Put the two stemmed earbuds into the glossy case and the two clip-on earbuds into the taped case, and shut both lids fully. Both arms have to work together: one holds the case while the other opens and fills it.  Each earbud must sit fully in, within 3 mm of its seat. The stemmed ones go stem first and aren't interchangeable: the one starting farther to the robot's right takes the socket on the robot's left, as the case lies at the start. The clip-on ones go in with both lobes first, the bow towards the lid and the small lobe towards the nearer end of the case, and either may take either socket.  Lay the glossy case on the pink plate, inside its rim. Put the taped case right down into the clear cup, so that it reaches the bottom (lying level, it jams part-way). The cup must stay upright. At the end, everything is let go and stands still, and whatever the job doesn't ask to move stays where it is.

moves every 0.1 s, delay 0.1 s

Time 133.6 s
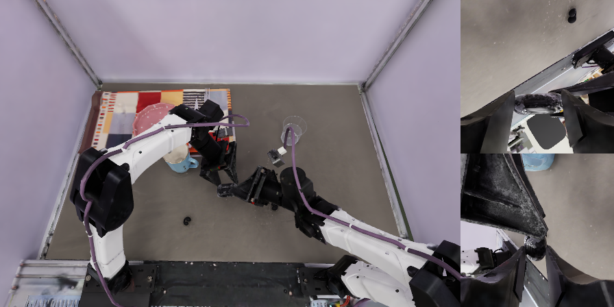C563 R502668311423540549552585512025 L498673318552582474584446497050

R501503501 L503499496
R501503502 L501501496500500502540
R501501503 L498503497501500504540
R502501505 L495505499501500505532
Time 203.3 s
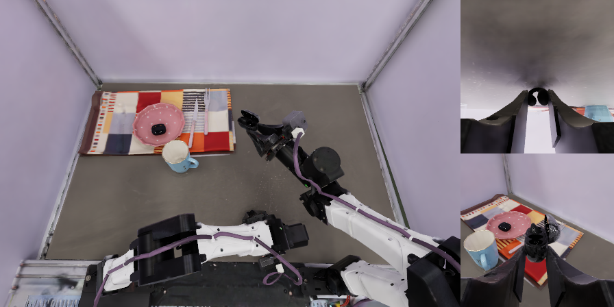C563 R514633343432486572573500569025 L516699299490593536405503467026

L491497503503502505490
L491497503503502505490
L491497503503502505490
L493497503503501504490
L494497502502501503490
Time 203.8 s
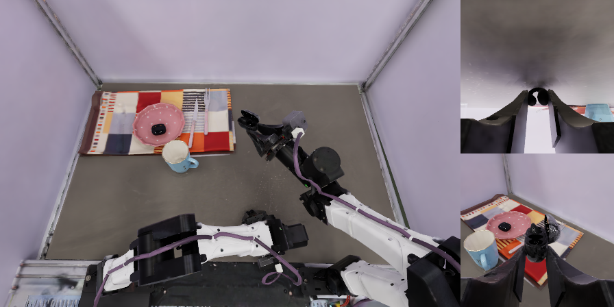C563 R514633343432486572573500569025 L516699299490592538405502468026

L496497501
L496497500
L498497500
L499497500
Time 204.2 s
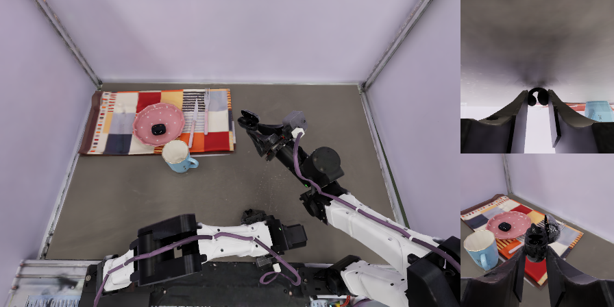C563 R514633343432486572573500569025 L515699300488591539405501469026

L500498500
L500498500
L501498500
L501498500
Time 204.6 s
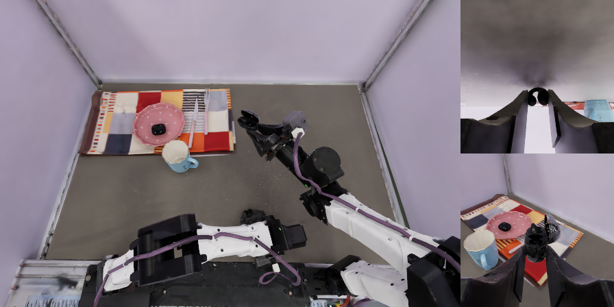C563 R514633343432486572573500569025 L514699300487591539405500469026

L501498500
L501498500
L501498500
L501498500
L501498500
L501498500
L501498500
L501498500
L501498500
R509500504500502500490 L501498500500500499527
R517500509500505500490 L501498500500500499527
R530500516500509500490 L501498500500500499523
R537500519500511500490
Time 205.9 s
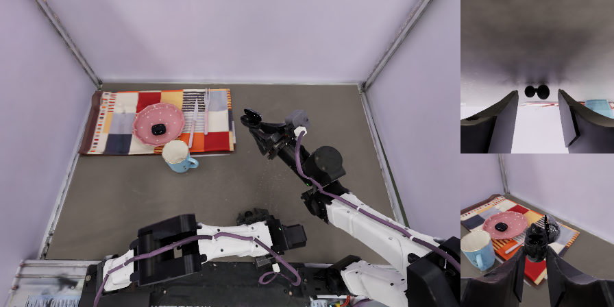C563 R517633344434486574575500566025 L514699300487591539405500469050

R541500520500512500490
R530500514500508501490
R525499510500507501490
R521499509500506501490
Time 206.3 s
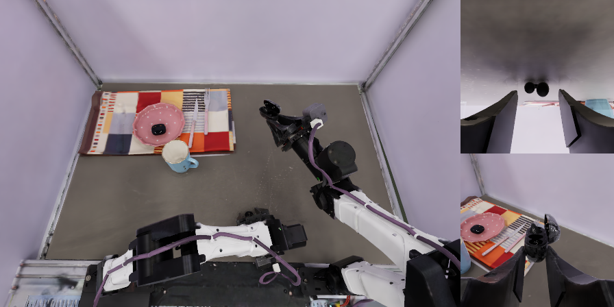C563 R528633351443486581582500557025 L515698300488591539405501469051

R515499506500504501490 L500495500
R509499503 L500488500
R502499500 L500473500
L499460499500499500500
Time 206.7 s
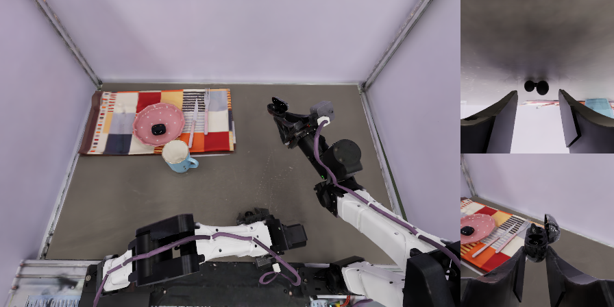C563 R533633353448486584585500553025 L514697300488591539405501469051

L501462500
L499463499499494498491
L494469497499489497491
L489477496498481496493
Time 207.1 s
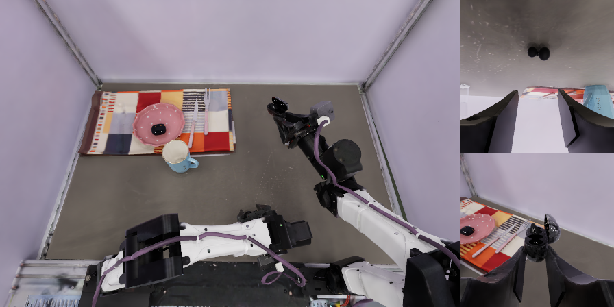C563 R533633353448486584585500553025 L515686300489591540405503468046

L487482495497475493500
L486485494497472491500
L486487493496470490500
L485486494496468489500
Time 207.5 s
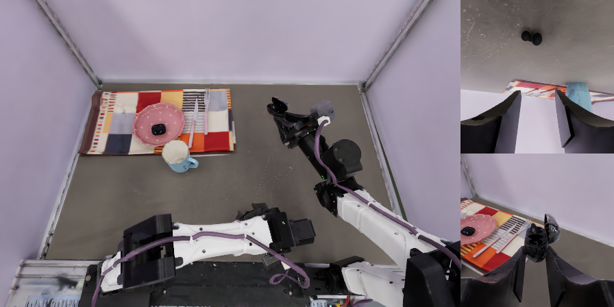C563 R533633353448486584585501553025 L512682298487592537412506452043

L486486495497467488500
L486486495497467488500
L487487495497467488500
L489488495497467489500
